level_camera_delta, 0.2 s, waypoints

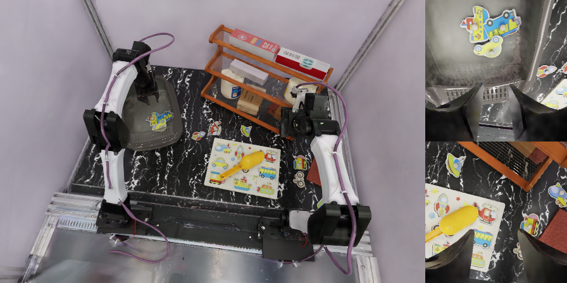R 286 762 467, -7 77 64, 100 2 9, 53. L -243 797 628, 2 97 26, 97 -9 24, 33. Camera 975, 1 88 48, 100 -1 0

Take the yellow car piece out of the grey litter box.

R500499501500500500499 L505605495481499499501
